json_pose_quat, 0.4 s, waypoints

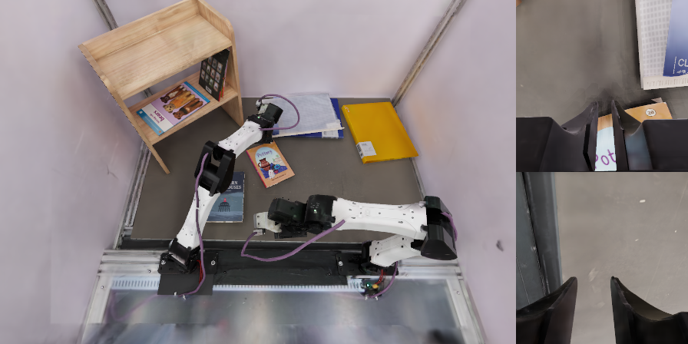R 105 -51 114, 22 26 -94, 97 6 24, 31. L 509 56 23, 58 9 -81, 5 -100 -7, 12. Camera -153 45 938, 48 2 -88, 1 -100 -2
{"right": {"position": [0.105, -0.051, 0.114], "rotation": [0.007, -0.663, -0.729, -0.173], "gripper": 0.031}, "left": {"position": [0.509, 0.056, 0.023], "rotation": [0.043, -0.952, -0.011, -0.304], "gripper": 0.012}}

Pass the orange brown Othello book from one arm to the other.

{"right": {"position": [0.046, -0.060, 0.077], "rotation": [-0.275, -0.669, -0.644, -0.248], "gripper": 0.032}, "left": {"position": [0.467, 0.050, 0.014], "rotation": [0.072, -0.935, -0.232, -0.259], "gripper": 0.083}}
